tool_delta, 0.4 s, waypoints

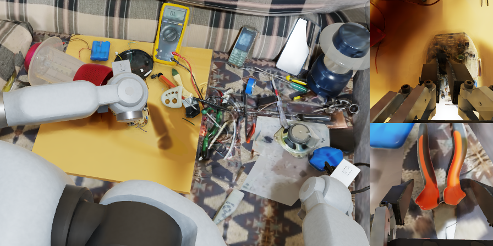R 373 1124 428, 32 88 36, 75 0 -66, 69. L -152 1099 670, -8 90 42, 98 0 19, 12. Camera 1121, 0 87 50, 100 0 0

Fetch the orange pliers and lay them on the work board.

R499500500500500500493 L503502494498500503488
